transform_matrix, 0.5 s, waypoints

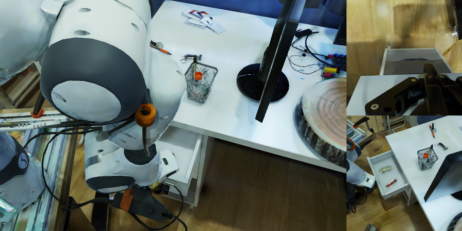R 321 43 -102, 1 16 -99, -92 38 5, 0. Camera 362 -338 748, 5 63 -78, 100 -9 0
matrix: -0.380 -0.925 0.015 0.321 -0.912 0.377 0.163 0.043 -0.156 0.048 -0.987 -0.102; gripper: 0.000

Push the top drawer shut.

matrix: -0.367 -0.930 0.022 0.320 -0.914 0.365 0.179 0.046 -0.174 0.045 -0.984 -0.098
